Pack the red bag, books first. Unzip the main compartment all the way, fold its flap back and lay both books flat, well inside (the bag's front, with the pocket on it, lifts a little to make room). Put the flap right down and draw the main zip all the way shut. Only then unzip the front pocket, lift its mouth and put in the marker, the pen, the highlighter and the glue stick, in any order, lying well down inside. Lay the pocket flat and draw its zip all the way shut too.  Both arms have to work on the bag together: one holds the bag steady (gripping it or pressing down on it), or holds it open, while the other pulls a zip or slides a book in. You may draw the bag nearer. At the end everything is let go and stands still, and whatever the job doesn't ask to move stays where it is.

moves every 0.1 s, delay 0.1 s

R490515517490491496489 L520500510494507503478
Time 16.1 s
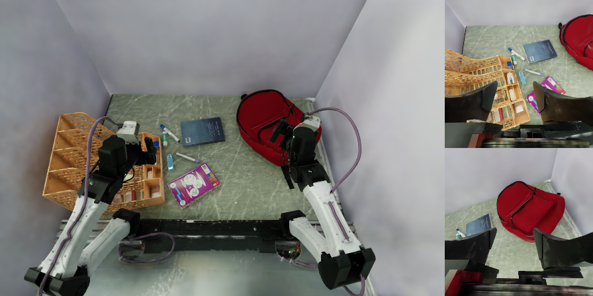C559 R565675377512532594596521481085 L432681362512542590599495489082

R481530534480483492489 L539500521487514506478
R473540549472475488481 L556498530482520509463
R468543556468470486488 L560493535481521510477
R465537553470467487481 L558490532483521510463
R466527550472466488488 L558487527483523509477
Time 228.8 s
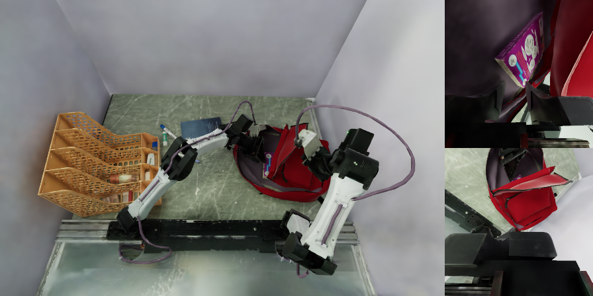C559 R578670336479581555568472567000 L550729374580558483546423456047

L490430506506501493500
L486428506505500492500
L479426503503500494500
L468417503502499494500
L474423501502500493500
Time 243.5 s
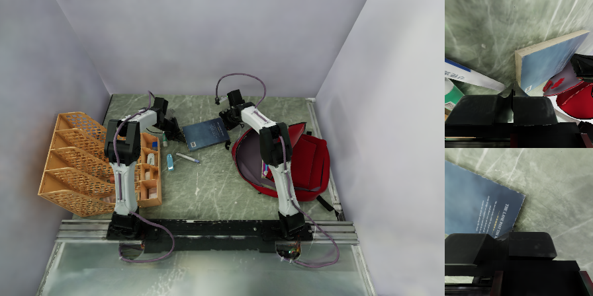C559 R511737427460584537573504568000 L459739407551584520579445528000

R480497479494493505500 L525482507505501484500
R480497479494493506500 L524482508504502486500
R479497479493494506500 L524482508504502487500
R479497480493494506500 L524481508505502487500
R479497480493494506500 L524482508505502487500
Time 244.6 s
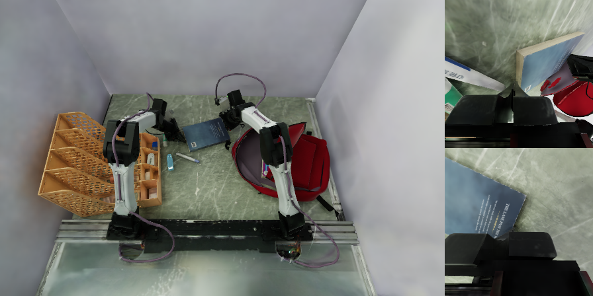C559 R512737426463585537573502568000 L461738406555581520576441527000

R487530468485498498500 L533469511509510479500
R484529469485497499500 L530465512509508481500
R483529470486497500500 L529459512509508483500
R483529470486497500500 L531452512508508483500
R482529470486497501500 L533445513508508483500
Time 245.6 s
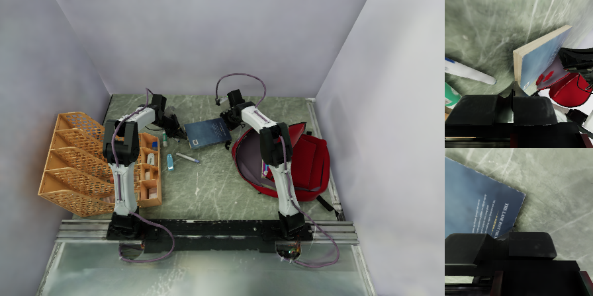C559 R514737426466586537574500567000 L462730407559579518575439526000

R481530470486496502500 L536442508509506481500
R481530470486496502500 L537444508508505481500
R481530470485496502500 L538446508508506481500
R482530470485496502500 L539448508507505481500
R482530470485496502500 L540450509507505481500
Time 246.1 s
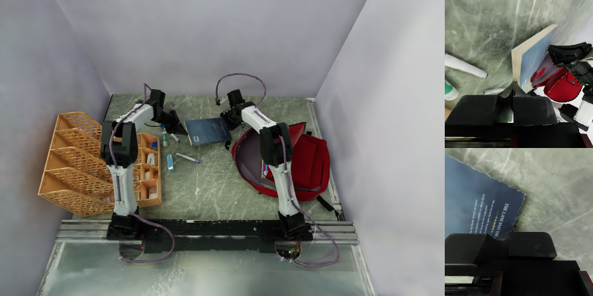C559 R514737426467587538575499567000 L464722408562576520571435527000

R482531470485496502500 L541453509507505482514
R483531470485496502500 L541456509507504482509
R483532471485496502500 L541460509508504483515
R482532470485496502500 L543463510508504483507
R483532470486496502500 L543467511508505483516
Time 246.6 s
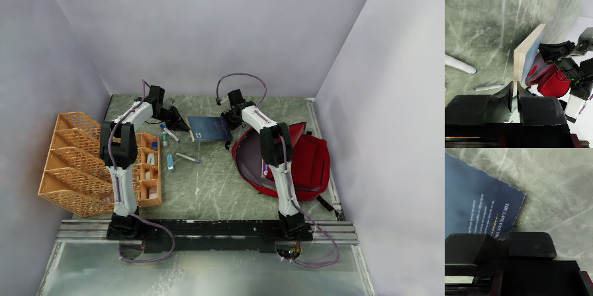C559 R515737426469587538575498566000 L467716409566572521566431530013

R482532470486496502500 L543472512508505484511
R482533470485496502500 L541477512508505486508
R481533470485496502500 L539483512508504488511
R480533470485495503500 L537489511507504490510
R480533470485495503500 L535494510506503492507
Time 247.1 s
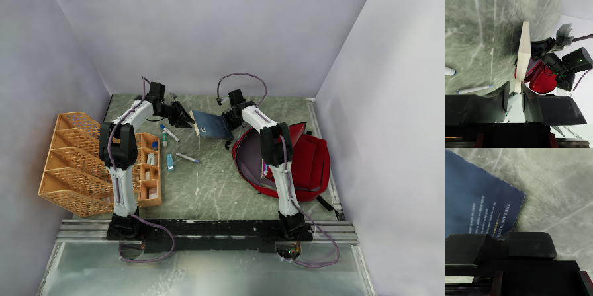C559 R517737427471587539576497565000 L473707412575561525555421526032

R480533470485495503500 L531500508505503494500
R479533469485495503500 L526506505503503497500
R479533469485495503500 L521511503502502499500
R479533469485495503500 L517514502
R479533469485495503500 L515517501
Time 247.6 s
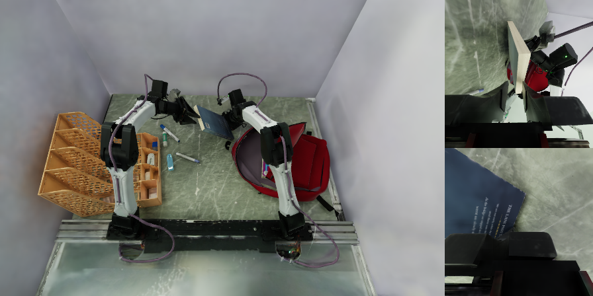C559 R517737427471587539576497565000 L477703414579555526550417522032

R479533469485495503500 L513518500499502503500
R479533469485495503500 L512519500499502503500
R479533469485495503500 L511520499498502503500
R479533469485495504500 L511520499498502503500
R483528474488495504500 L510513500501502499500
R488522479490495505500 L508506500503502496500
R493517484492495506500 L507500500505502492508
R497512488494495507500 L504495500506502489508
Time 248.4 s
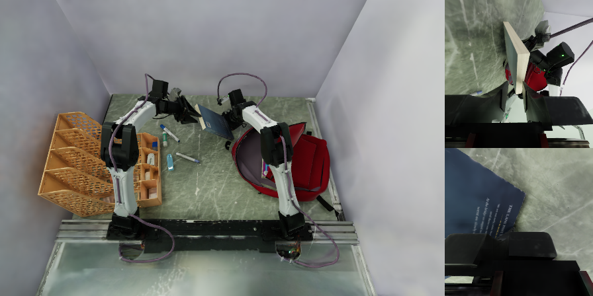C559 R517737427470587539576497565000 L479702414582550528547414519037

R496513487494495507500 L507492501507502484514
R496513487493496505500 L509488503508502480508
R496513487493497503500 L510484505507501483520
R496513487493498502500 L511474508508502485514
R496513487493499502500 L513469510507502495523
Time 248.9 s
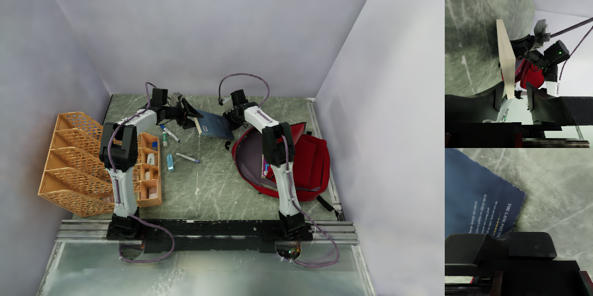C559 R517737427466586538574499567000 L481703414588538530534408518064

R496513487493499502500 L514473508504503504514
R496513488493499502500 L515479507500503513512
R497513488493499502500 L514488507496502520500
R497512490494499501500 L507507505493500521500
R498512491495500501500 L500527503489499521500
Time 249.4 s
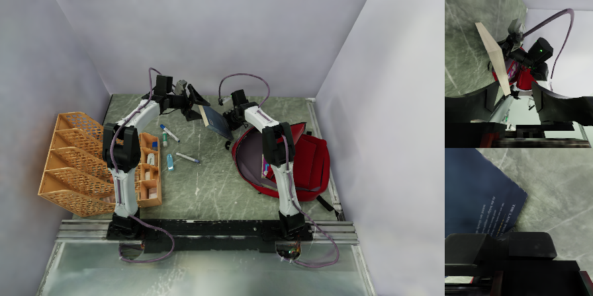C559 R516737426464585537573502568000 L489688417585544529543410511077

R498512491495500500500 L494540500487498519492
R499512492495500500500 L494541500488498518492
R499512492495500500500 L494537500490499516484
R499512492495500500500 L497532500493500515489
R499512492495500500500 L496528500494501514480
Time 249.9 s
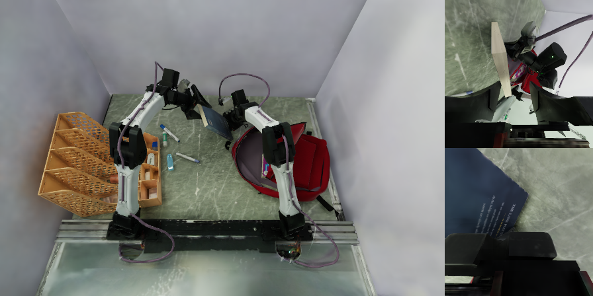C559 R516737426463585537573502568000 L487695416574563525559422521059

R499512492495500500500 L495528500494501513487
R499512492495500499500 L493527499495500510471
R499512492495500499500 L492527499496500507479
R499512492495500499500 L491526499497500505485
R499512492495500499500 L492523500497501504500
